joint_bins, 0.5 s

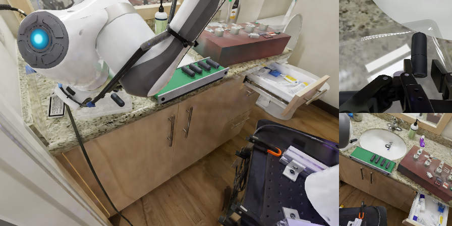R joints -16 35 29 -111 -83 124 -55, 15 665 26, 62 35 -71, 51 -86 1, 28. Camera -309 314 354, 65 30 -70, 45 -89 4

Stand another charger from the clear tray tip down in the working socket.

127 128 129 128 128 128 128 82
